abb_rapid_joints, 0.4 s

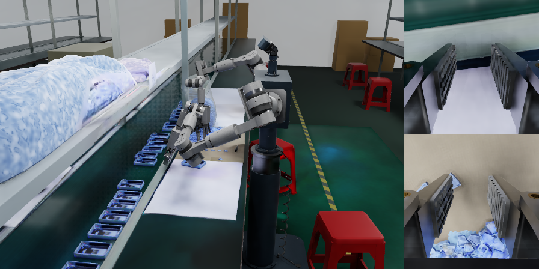R joints -30 61 34 -114 72 97 15, 319 -226 69, 0 -1 -100, 95 -31 0, 30. L joints 23 99 -34 -86 -38 99 -80, 457 48 45, 35 -8 -93, -15 -99 3, 30. Camera 36 1767 831, 13 -93 -34, -99 -14 0
T_ROB_R: MoveAbsJ [-30.4,61.4,34.0,-113.9,72.5,97.5,15.0], vmax, fine, tool0;
T_ROB_R: g_MoveTo 30.2;
T_ROB_L: MoveAbsJ [23.4,98.6,-34.1,-86.4,-38.0,99.2,-79.8], vmax, fine, tool0;
T_ROB_L: g_MoveTo 29.8;

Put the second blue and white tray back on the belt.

T_ROB_R: g_MoveTo 32.0;
T_ROB_L: MoveAbsJ [17.3,111.7,-21.4,-92.3,-41.5,103.5,-94.4], vmax, fine, tool0;
T_ROB_L: g_MoveTo 31.8;
